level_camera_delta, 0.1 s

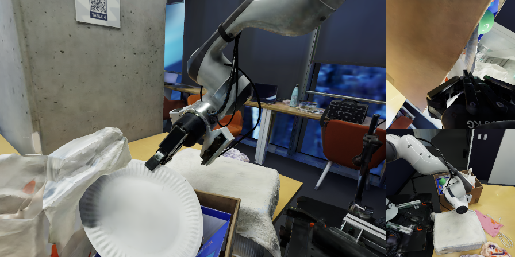R -74 229 437, -53 33 -79, 30 -79 -53, 3. Camera 532, 2 31 95, 100 -6 0

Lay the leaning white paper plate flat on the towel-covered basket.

R503490514498500496497
